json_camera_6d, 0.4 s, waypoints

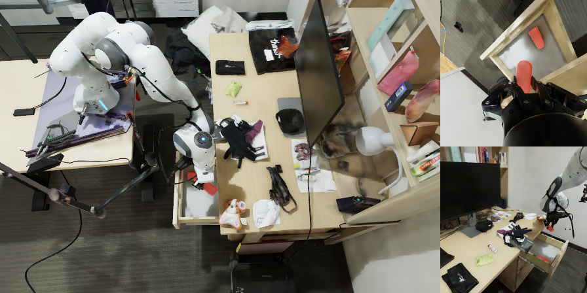R -73 172 1291, -4 57 82, 59 -65 48, 40. Camera 1275, 1 -44 -90
{"arm": {"position": [-0.073, 0.172, 1.291], "rotation": [-0.808, -0.503, 0.307, 0.588, -0.650, 0.481], "gripper": 0.040}}

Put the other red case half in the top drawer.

{"arm": {"position": [-0.110, 0.174, 1.328], "rotation": [-0.954, -0.240, 0.177, 0.298, -0.805, 0.514], "gripper": 0.000}}
